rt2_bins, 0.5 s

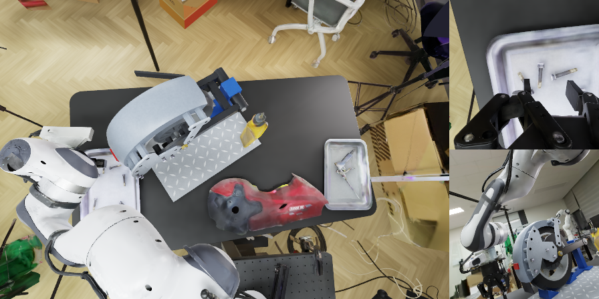R 588 490 83, 5 -1 -100, -15 -99 0, 49. Camera 461 135 904, 15 -15 -98, -13 -98 13

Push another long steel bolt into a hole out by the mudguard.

0 138 126 101 129 127 128 170
